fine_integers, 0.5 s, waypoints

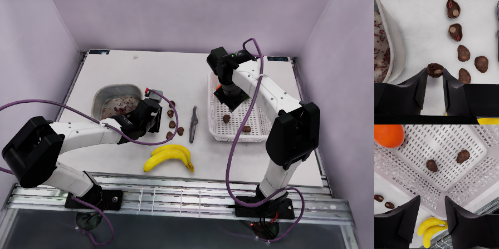R 330 -172 164, 31 -29 -90, -75 -67 -4, 46. L 306 118 65, 76 -11 -64, -17 -98 -4, 29. Camera -164 -49 821, 52 3 -85, 5 -100 -1
32994,-17216,16372,26710,-12119,6270,4611,30587,11764,6462,28014,-2742,13136,2924

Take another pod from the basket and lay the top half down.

31266,-24310,11129,22620,-16980,5002,4662,31718,11357,2692,27101,-1910,14633,2821
